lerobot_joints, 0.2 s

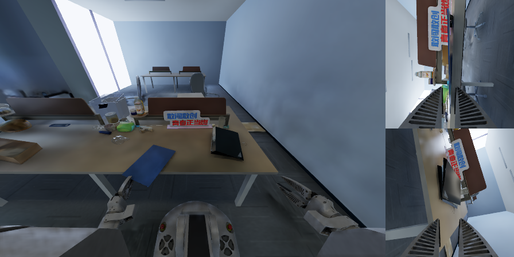R joints -140 -39 32 -102 -38 33 -21, 197 -431 110, 94 23 -24, 29 -20 94, 39. L joints 107 20 -7 -80 67 -8 43, 269 410 6, 100 6 -1, -1 -3 -100, 25. Base. Camera -114 23 636, 84 0 -55, 0 -100 0
{"right_j1.pos": -139.6, "right_j2.pos": -38.5, "right_j3.pos": 31.6, "right_j4.pos": -101.8, "right_j5.pos": -37.9, "right_j6.pos": 32.8, "right_j7.pos": -21.4, "right_grip.pos": 32, "left_j1.pos": 107.4, "left_j2.pos": 19.9, "left_j3.pos": -6.7, "left_j4.pos": -80.0, "left_j5.pos": 67.4, "left_j6.pos": -8.2, "left_j7.pos": 43.2, "left_grip.pos": 21, "forward.pos": 0.0, "left.pos": 0.0, "turn_left.pos": 0.0}

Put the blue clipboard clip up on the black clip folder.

{"right_j1.pos": -139.6, "right_j2.pos": -38.5, "right_j3.pos": 31.6, "right_j4.pos": -101.8, "right_j5.pos": -37.9, "right_j6.pos": 32.8, "right_j7.pos": -21.4, "right_grip.pos": 33, "left_j1.pos": 106.4, "left_j2.pos": 18.9, "left_j3.pos": -6.8, "left_j4.pos": -79.5, "left_j5.pos": 67.3, "left_j6.pos": -6.9, "left_j7.pos": 43.3, "left_grip.pos": 25, "forward.pos": 0.0, "left.pos": 0.0, "turn_left.pos": 0.0}
